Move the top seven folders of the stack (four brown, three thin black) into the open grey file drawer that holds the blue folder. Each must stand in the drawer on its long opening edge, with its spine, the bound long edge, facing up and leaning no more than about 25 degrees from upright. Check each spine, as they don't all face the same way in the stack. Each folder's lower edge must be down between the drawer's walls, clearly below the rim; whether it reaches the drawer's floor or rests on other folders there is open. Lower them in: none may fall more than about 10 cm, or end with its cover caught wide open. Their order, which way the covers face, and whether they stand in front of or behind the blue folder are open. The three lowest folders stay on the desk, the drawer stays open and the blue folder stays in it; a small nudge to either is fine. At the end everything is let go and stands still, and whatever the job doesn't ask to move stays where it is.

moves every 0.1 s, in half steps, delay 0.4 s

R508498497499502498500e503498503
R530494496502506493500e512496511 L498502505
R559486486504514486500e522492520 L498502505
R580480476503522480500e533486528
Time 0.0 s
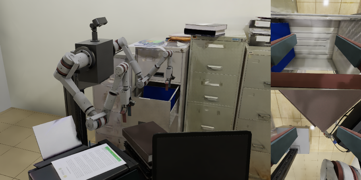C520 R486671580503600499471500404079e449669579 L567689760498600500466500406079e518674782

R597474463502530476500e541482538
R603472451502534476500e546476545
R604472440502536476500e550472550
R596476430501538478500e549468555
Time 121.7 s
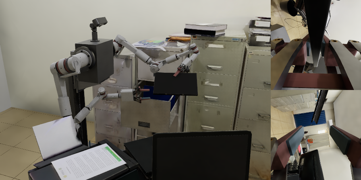C520 R523658654599492494491401489056e393695593 L570631701440550438490418444016e547631778

L504472552520492495490e509468526
L503490520508496499490e501490510
L501498504
hold
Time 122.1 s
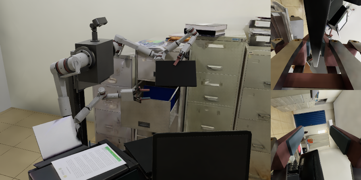C520 R523658654599492494491401489056e393695593 L572620722446568450492437423016e552619787

hold
hold
L499506503503498501490e499504503
L486518509513500502490e500504506
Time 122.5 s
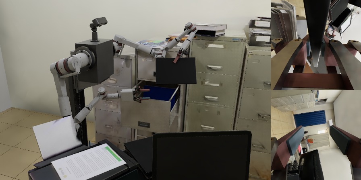C520 R523658654599492494491401489056e393695593 L572619723447569451492438422016e552616789

L472538516529502503490e501502508
L460554525542502504490e502502512
L449568537553502505490e501504515
L442576550560502502490e502506516
L438580564568502501490e502506516
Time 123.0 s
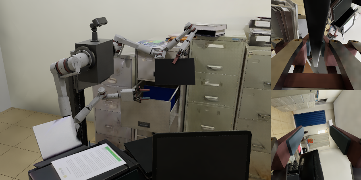C520 R523658654599492494491401489056e393695593 L568625725445575462492451413016e553616790

L438578575572502500490e501504515
L435576585575504497490e502506516
L437568592575506495490e499508515
L446556593569506492490e498508513
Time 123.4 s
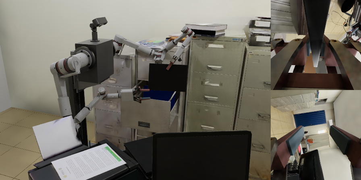C520 R523658654599492494491401489056e393695593 L555640737444583500492494401016e553617793

L451546594565508492490e498510513
L460534584556508491490e500508511
L468524571546508492490e499506509
L478514552534506494490e499504504
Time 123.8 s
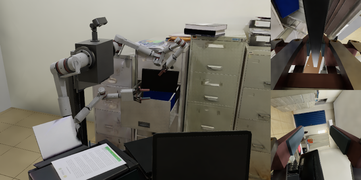C520 R523658654599492494491401489056e393695593 L543652753447575540489540409016e553618795

L490506531521504495490e499504503
L498502511509502497490e500502500
hold
hold
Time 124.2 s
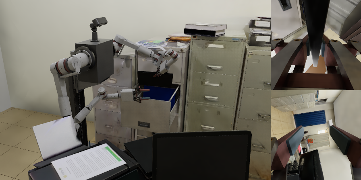C520 R523658654599492494491401489056e393695593 L536658768454560566486568428016e553620797

hold
hold
L499510498497500499490e499508503
L499536492489502504490e493532505
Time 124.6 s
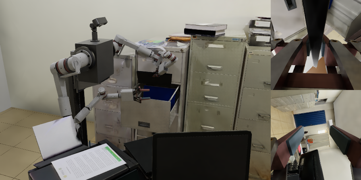C520 R523658654599492494491401489056e393695593 L536658770455558568486571431016e552620798

L496570482480506509490e482562504
L493598475472508510490e472588506
L487620471464510513490e459608510
L486632471460510512490e445618513
L481636477462510512490e432622518
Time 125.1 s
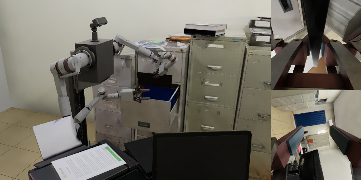C520 R523658654599492494491401489056e393695593 L536666768455562564483565426016e550628798

L477636483464508511490e422620519
L478628493469506507490e417608523
L478614504474504505490e417594523
L482592510479502501490e425574522
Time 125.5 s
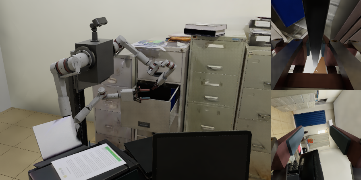C520 R523658654599492494491401489056e393695593 L534696761454576546471536411016e537652802

L484568514485502501490e440554517
L489540510492502501490e464530511
L492516503e486512503
L498502501
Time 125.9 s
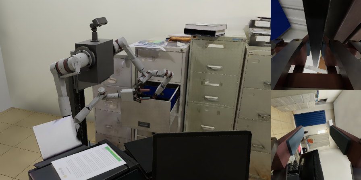C520 R523658654599492494491401489056e393695593 L531718762454583533467519407016e524669805

hold
hold
hold
L500500500500500500514
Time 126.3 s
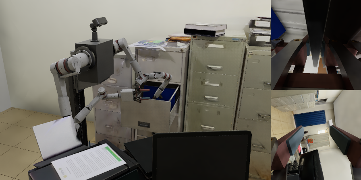C520 R523658654599492494491401489056e393695593 L530721763454584531466516407016e519674807

L500500500500500500511
L500500500500500500509
hold
hold
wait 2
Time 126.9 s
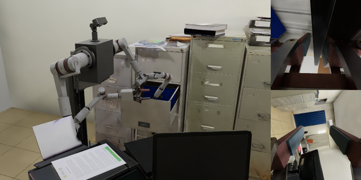C520 R523658654599492494491401489056e393695593 L530721763454583531466516407026e519674807

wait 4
L502480495e509492495
L503428484499498503500e529474487
L507374478e552454479
L514350486e560442479
L514366497499504496500e553444481
L509412501499506496500e534462488
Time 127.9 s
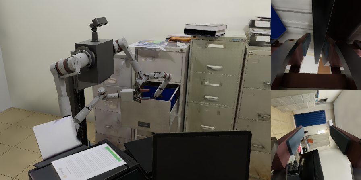C520 R523658654599492494491401489056e393695593 L529711761453582531467516407026e524669805

L504464501e513484495
L500494500
hold
hold
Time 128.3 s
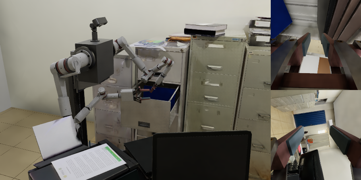C520 R523658654599492494491401489056e393695593 L532687760455584531465516408026e531662802

hold
R511504483503504501500e506500498
R542516434510516505500e522498496
R582528367520530508500e542496498
R606534303532544508500e560494496
R608540249544558505500e576488494
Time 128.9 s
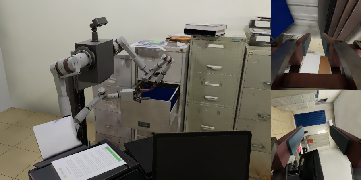C520 R524658653599492493491401488056e395695593 L532687760455584531465516408026e532661802

R594542210554568504500e589482494
R567544187567574497500e597476493
R531552194578578492500e600468490
R498564225583580488500e603460491
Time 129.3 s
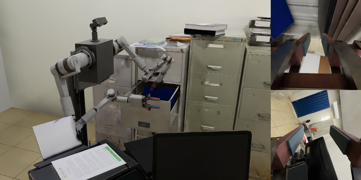C520 R546668604589506455487408462056e408693592 L532687760455584531465516408026e532661802

R475574275586578484500e601454492
R465582336585574483500e595450492
R468578399579566483500e584450491
R475572447574556487500e571452492
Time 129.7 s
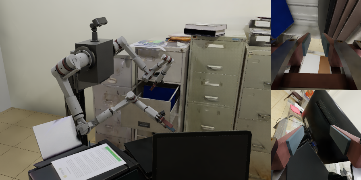C520 R551679548558534426455437436056e426687591 L532687760455584531465516408026e532661802

R486556484562544489500e557456493
R494538502546530492500e541468496
R498522507528518494500e523480498
R501504504509506497500e508494499
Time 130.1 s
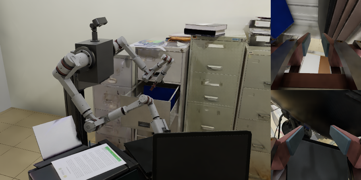C520 R543699523526576440416488447056e444677589 L532687760455584531465516408026e532661802

hold
hold
hold
hold
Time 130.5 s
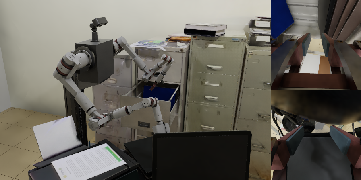C520 R542703524523584451410500456056e450673588 L532687760455584531465516408026e532661802

R499510492
R498518484
R495514487
R497516491
R500524489
R498528488
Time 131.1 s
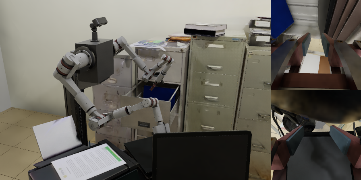C520 R543704524523585452410500456056e450673588 L532687760455584531465516408026e532661802

R497516492
R495516504
R494520513
R494514508
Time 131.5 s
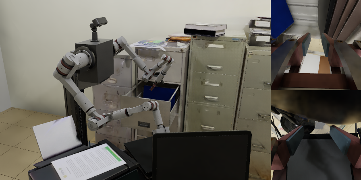C520 R543709521523585452410500456056e448674588 L532687760455584531465516408026e532661802

R492504513
R489500523
R488502526
R492500520
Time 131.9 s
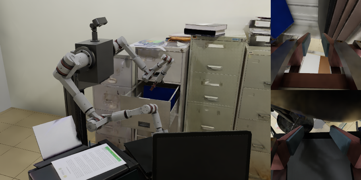C520 R541712522523585452410500456056e446676589 L532687760455584531465516408026e532661802

R490500520
R487500524
R488502526
R489502523
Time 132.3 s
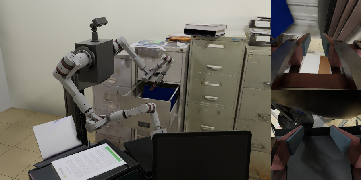C520 R539711525524584451410500456056e444678591 L532687760455584531465516408026e532661802

R491502522
R488504526
R487502528
R489502523
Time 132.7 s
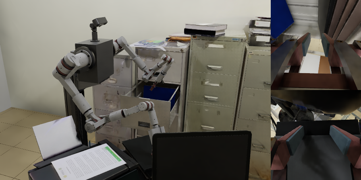C520 R537710530524584451410500456056e443680593 L532687760455584531465516408026e532661802

R490504520
R489502523
R493476515
R498454505
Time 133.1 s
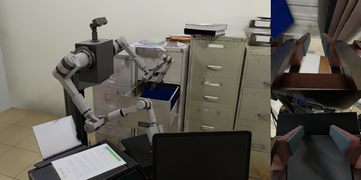C520 R535710534524584451410500456056e441682595 L532687760455584531465516408026e532661802

R501446502
R504440499
R504464499
R502492499
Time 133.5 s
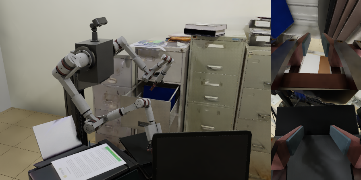C520 R532706538523585452410499457056e441681596 L532687760455584531465516408026e532661802

hold
hold
R497504520495494504500e494508513
R492514579482482510500e476528551
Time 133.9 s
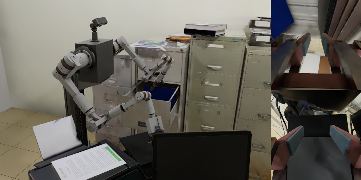C520 R534699538524584452410500456056e444680597 L532687760455584531465516408026e532661802

R484522658471466513500e446550598
R470516731465454510500e415560638
R453492769470450504500e399552657
R437462777476450498500e389534660
R428434753487458492500e394514650
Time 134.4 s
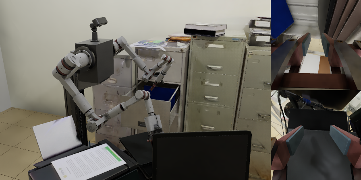C520 R532701554525579444417488446056e437684607 L532687760455584531465516408026e532661802

R431430694494470489500e415498619
R454454616499482492500e444494571
R482484545501492497500e478496529
R496496508
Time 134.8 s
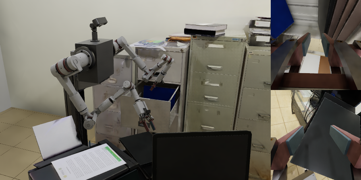C520 R518692615548567443442476422056e417692637 L532687760455584531465516408026e532661802

hold
hold
hold
R496512495493500505500e497502497
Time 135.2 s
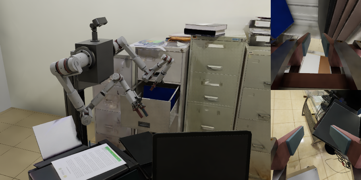C520 R514687625553566446445477419056e409692647 L532687760455584531465516408026e532661802

R486540484474498518500e488506485
R471572472451492534500e475514471
R456588460431488546500e464518460
R448582455418486550500e457518451
R446568456411484549500e454516448
R448552461410482545500e453514447
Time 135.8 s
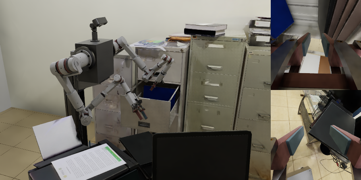C520 R510697620544557431455448428056e405694643 L532687760455584531465516408026e532661802

R455536476417482540500e457510451
R466524489434484530500e466506463
R480514497462490518500e479504476
R491506499487496507500e493502492
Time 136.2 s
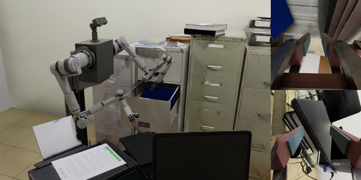C520 R500709611539523411484406469056e398697635 L532687760455584531465516408026e532661802

hold
hold
hold
hold
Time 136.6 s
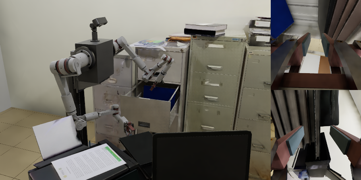C520 R494712609544500410500400500056e393698628 L532687760455584531465516408026e532661802

R515502478e508502487
R540502435e520502461
R543498425e521502457
R521496457e513500476
R502498489
hold
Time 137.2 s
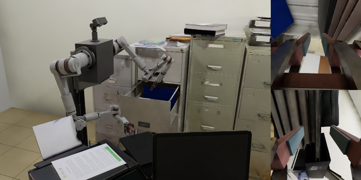C520 R499713602544500410500400500056e394698625 L532687760455584531465516408026e532661802

hold
hold
R500500500500500500460 L500500500500500500521
R500500500500500500460 L500500500500500500521
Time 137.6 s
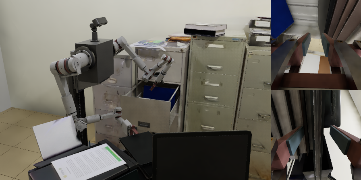C520 R501712598544500410500400500056e396698621 L532687760455584531465516408026e532661802

R500500500500500500460 L500500500500500500513
R500500500500500500475
R500500500500500500487
R500500500500500500487
R500500500500500500487
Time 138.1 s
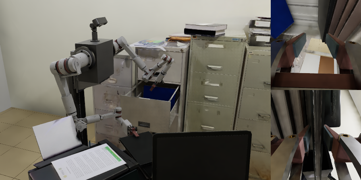C520 R501712598544500410500400500015e396698621 L532687760455584531465516408046e532661802

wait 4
R503470501497500499490e501500497
R503418501495500498490e499500492
R499408498494500496490e499500490
R497454497e500500494
R499492498
hold
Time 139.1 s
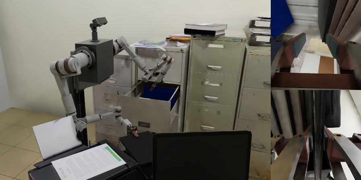C520 R501703600545499411500400502015e395698621 L532687760455584531465516408046e532661802

hold
hold
hold
R511498500501496502490e503500497
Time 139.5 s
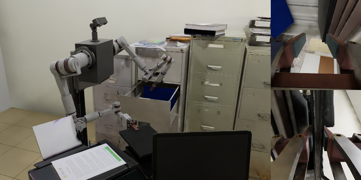C520 R501700599544498410499400502015e395698620 L532687760455584531465516408046e532661802

R538496506505486502490e507500485
R573488514510474503490e516500467
R599476528511462502490e521498452
R612458547513452500490e524496443
R617436571511442496490e527492433
R606412596507436491490e528488429
